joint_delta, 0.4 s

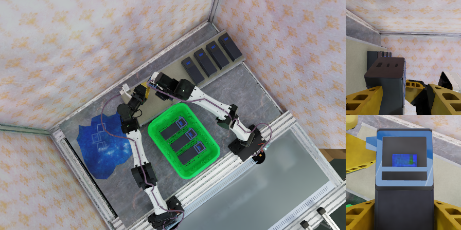R joints 21 129 139 -72 3 4, 497 -123 206, 44 12 -89, 27 -96 0, 55. L joints -19 142 118 21 52 -89, 553 -66 221, 26 -96 -5, 3 -4 100, 51. Camera 241 35 1424, 10 -9 -99, -66 -75 0

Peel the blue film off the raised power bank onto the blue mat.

R500500500500500500458 L500500500500500500449
